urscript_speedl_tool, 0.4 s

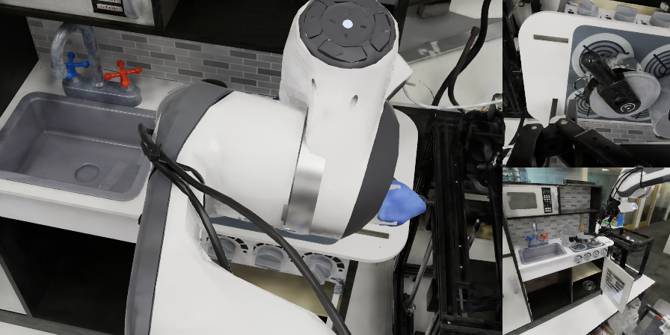R 69 610 522, 0 91 41, -100 -3 7, 88. Camera 776, 0 76 64, 100 0 0

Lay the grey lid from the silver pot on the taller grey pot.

speedl(in_tool([-0.010, 0.000, 0.004, 0.00, -0.03, -0.01]), a=5)
rq_move(1)
